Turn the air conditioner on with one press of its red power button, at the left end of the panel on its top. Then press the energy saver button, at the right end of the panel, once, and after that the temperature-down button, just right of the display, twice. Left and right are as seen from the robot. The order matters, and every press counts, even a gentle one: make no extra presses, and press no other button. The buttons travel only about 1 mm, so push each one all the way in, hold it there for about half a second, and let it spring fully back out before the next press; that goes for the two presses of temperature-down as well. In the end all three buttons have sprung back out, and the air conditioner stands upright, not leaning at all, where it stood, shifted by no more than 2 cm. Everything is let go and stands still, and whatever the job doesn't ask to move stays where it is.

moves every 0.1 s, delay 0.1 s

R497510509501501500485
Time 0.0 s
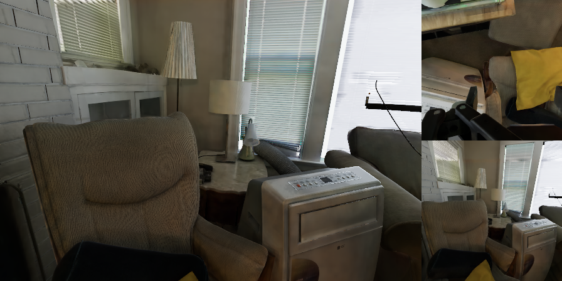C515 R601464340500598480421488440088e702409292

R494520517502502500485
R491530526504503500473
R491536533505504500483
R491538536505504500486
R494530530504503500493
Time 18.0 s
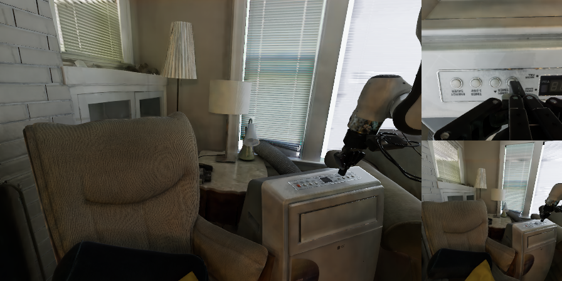C515 R625577425496598519406503467000e649419366

R499513502
R497514503
R497513503
R496513504
R496512504
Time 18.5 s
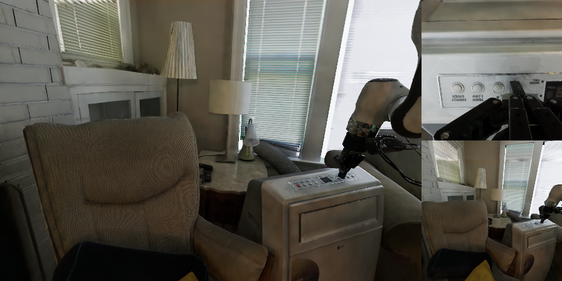C515 R626581425498598519406504467000e647421367

R496509503
R496507502
R496506502
R496506502
R496506502
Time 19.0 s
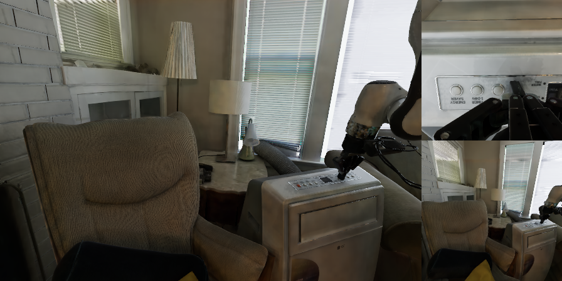C515 R626581425498598519406504467000e646422368

R496506502
R497497500
R498488498
R498486497
R499483496
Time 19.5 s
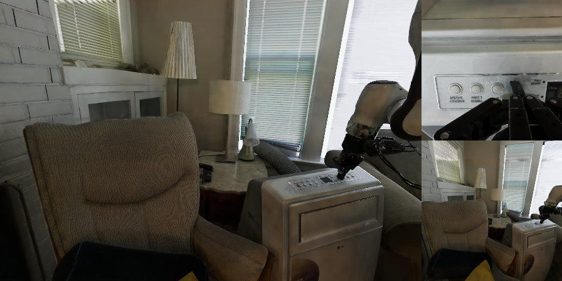C515 R625581426496598519406503467000e646422368

R500488496
R502494496
R503498496
R503501497
R503503497
R502505498
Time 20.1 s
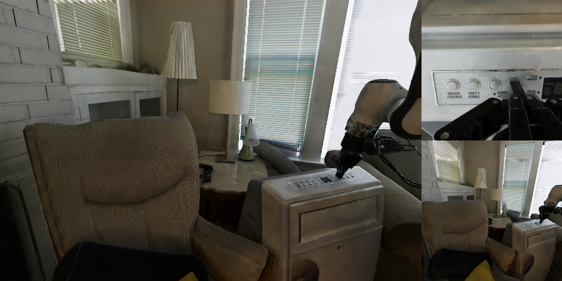C515 R624581426496598520406503467000e646422368

R501506500
R501507501
R501506501
R501506501
R501506501
R501506501
R501506501
R501506501
R501497499
R501488497
R502478497
R502469497
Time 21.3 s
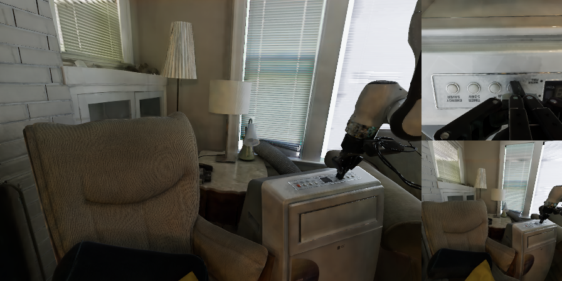C515 R624581426496598520406503467000e647421368

R503460496500500500535
R506454494500500500535
R508454493500499499540
R510457491500498498540
R511465490499498498540
